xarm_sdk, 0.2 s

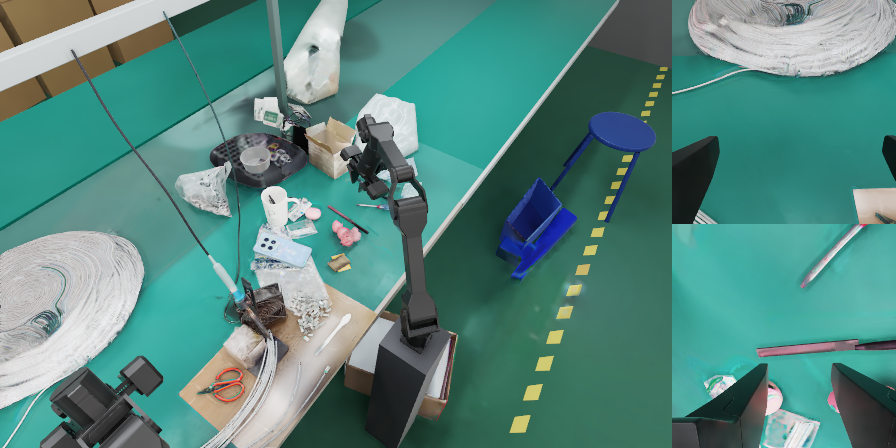R 388 -567 121, 29 1 -96, -90 33 -28, 32. L 355 289 274, 77 -1 -64, -2 -100 0, 86. Camera -142 250 1052, 39 -53 -75, -80 -60 0
right.set_servo_cartesian([388.1, -567.3, 121.1, -163.9, 5.9, -108.5])
right.set_gripper_position(321)
left.set_servo_cartesian([355.0, 289.3, 273.9, -180.0, -50.5, -1.1])
left.set_gripper_position(849)

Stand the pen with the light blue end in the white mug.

right.set_servo_cartesian([357.9, -596.3, 109.9, -169.4, 13.5, -126.0])
right.set_gripper_position(318)
left.set_servo_cartesian([354.9, 289.4, 274.2, -179.9, -50.4, -1.1])
